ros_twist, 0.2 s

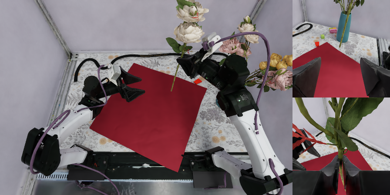R 292 -123 457, 72 70 3, 70 -72 -5, 4. L 277 36 311, 27 -95 12, -96 -26 12, 69. Camera -152 -15 950, 49 3 -87, 2 -100 -3

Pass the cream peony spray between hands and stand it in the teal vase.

right_twist: {linear: {x: 0.002, y: -0.233, z: 0.143}, angular: {x: -0.08, y: -0.30, z: -1.09}}
right_gripper: {position: 0.000}
left_twist: {linear: {x: 0.002, y: 0.000, z: 0.001}, angular: {x: 0.00, y: 0.00, z: 0.00}}
left_gripper: {position: 0.070}
